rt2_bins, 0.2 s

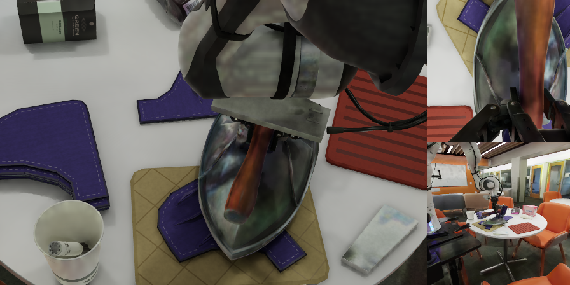R 565 35 125, 2 -1 -100, 35 94 0, 31. Camera -14 191 871, 60 -9 -79, -5 -100 8

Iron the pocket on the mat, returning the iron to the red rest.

0 115 146 127 128 128 127 255
